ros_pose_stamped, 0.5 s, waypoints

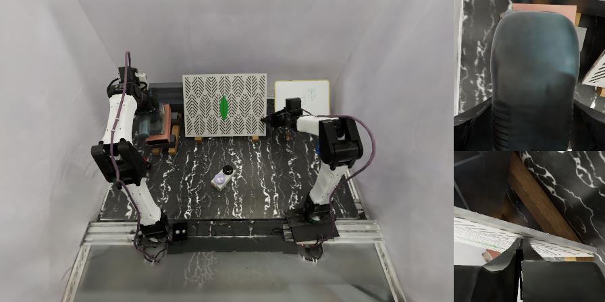R 480 -206 84, 71 31 -63, -61 -19 -77, 0. L 490 336 211, 61 7 -79, 7 -100 -3, 69. Camera -150 46 852, 52 -4 -86, -11 -99 -2
right_pose: {position: {x: 0.4796, y: -0.2059, z: 0.0842}, orientation: {x: -0.739, y: 0.521, z: -0.219, w: 0.367}}
right_gripper: {position: 0.0000}
left_pose: {position: {x: 0.4895, y: 0.3364, z: 0.2112}, orientation: {x: -0.946, y: -0.029, z: -0.323, w: 0.028}}
left_gripper: {position: 0.0687}

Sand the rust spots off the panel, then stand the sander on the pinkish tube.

right_pose: {position: {x: 0.4916, y: -0.2088, z: 0.0810}, orientation: {x: -0.733, y: 0.524, z: -0.237, w: 0.363}}
left_pose: {position: {x: 0.4807, y: 0.3268, z: 0.2001}, orientation: {x: -0.952, y: -0.008, z: -0.307, w: 0.001}}
left_gripper: {position: 0.0283}
